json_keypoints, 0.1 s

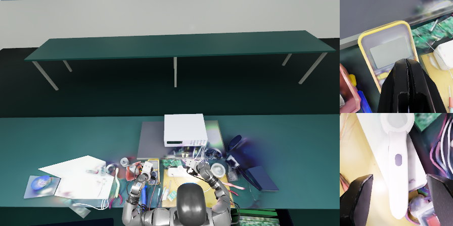R 301 -48 103, 19 46 -87, 92 -40 -1, 49. L 291 223 176, 70 -28 -65, -36 -93 0, 0. Camera -58 72 1180, 64 2 -76, 0 -100 -3
{"right": {"points": [278.7, -103.3, 207.3, 269.6, -34.6, 103.4, 333.1, -62.1, 102.7]}, "left": {"points": [206.5, 256.7, 254.8, 287.5, 214.2, 176.4, 294.7, 232.8, 176.4]}}

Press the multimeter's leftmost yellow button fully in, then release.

{"right": {"points": [278.8, -103.3, 207.3, 269.3, -34.5, 103.4, 333.5, -62.4, 102.6]}, "left": {"points": [210.8, 249.0, 246.7, 291.5, 212.6, 165.1, 296.9, 231.9, 164.3]}}
